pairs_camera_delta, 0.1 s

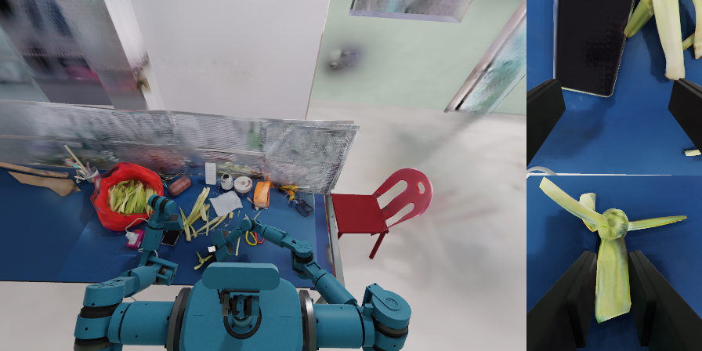R -282 429 1224, -68 64 35, -37 -71 60, 19. L -479 303 1236, -3 65 76, 100 1 3, 72. Camera 1235, 3 -65 -76

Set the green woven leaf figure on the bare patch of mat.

R: position x=+0 y=-6 z=-7 rotation rx=+0.1 ry=+0.0 rz=-0.1 grip=-2 | L: position x=+1 y=+2 z=+0 rotation rx=-0.1 ry=+0.1 rz=+0.0
